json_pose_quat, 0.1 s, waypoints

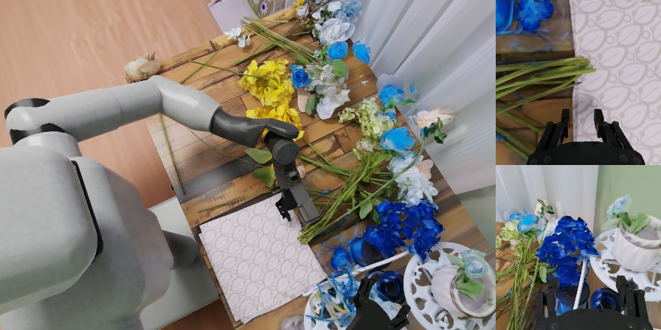R 466 -325 273, 92 25 -29, 27 -96 3, 72. L 408 -89 50, -3 -57 -82, -100 6 0, 31. Camera 240 -126 964, 12 24 -96, 90 -44 0
{"right": {"position": [0.466, -0.325, 0.273], "rotation": [0.071, -0.793, -0.118, -0.593], "gripper": 0.072}, "left": {"position": [0.408, -0.089, 0.050], "rotation": [0.219, 0.654, -0.694, 0.206], "gripper": 0.031}}

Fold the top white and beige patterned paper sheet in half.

{"left": {"position": [0.407, -0.095, 0.044], "rotation": [0.219, 0.654, -0.695, 0.205], "gripper": 0.030}}
